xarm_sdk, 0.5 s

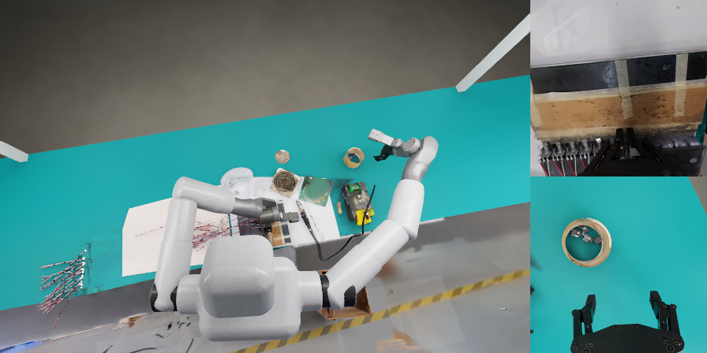R 566 -578 165, 43 10 -89, 81 -47 34, 71. L 257 -54 20, 1 0 -100, -99 -14 -1, 5. Camera 55 -49 1254, 34 0 -94, -3 -100 -1
right.set_servo_cartesian([566.4, -577.9, 165.0, 159.2, -16.8, 66.1])
right.set_gripper_position(838)
left.set_servo_cartesian([257.3, -54.0, 20.2, -179.6, -0.3, -82.2])
left.set_gripper_position(56)

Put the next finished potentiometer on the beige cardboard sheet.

right.set_servo_cartesian([566.3, -578.0, 165.0, 159.2, -16.8, 66.1])
right.set_gripper_position(845)
left.set_servo_cartesian([257.5, -53.0, 36.0, -179.7, -0.5, -82.1])
left.set_gripper_position(0)
